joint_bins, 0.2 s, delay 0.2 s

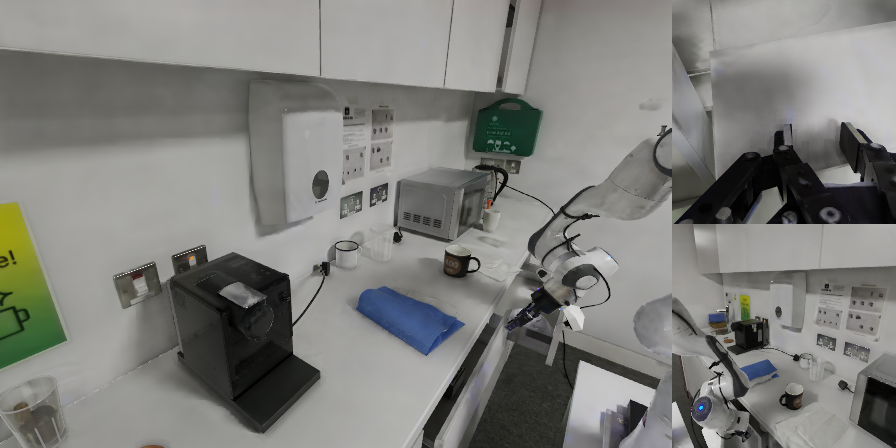R joints -74 10 32 -152 83 154 -117, 352 -243 -80, 52 20 -83, 0 97 23, 41. Camera 230 783 594, 60 -72 -35, -76 -64 0

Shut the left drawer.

129 130 128 130 134 128 123 115
